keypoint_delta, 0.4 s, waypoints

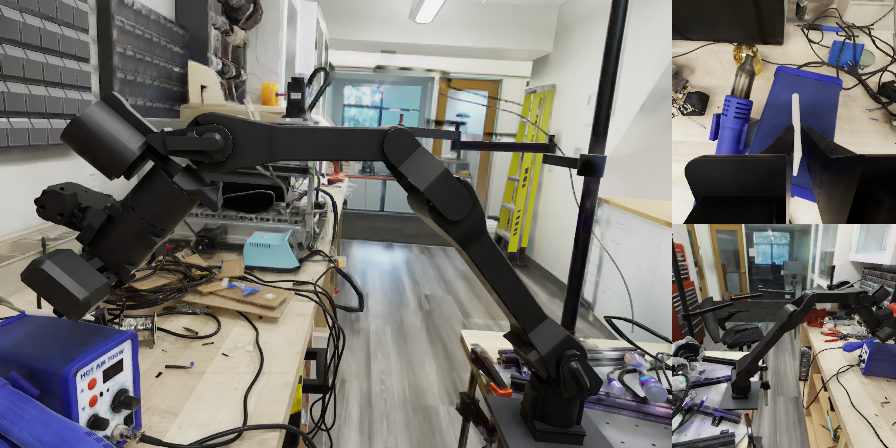R -276 205 452, -66 75 1, 0 -1 100, 4. Camera 381, 1 21 98, 100 -6 0

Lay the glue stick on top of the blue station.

R500500497499500507500499498
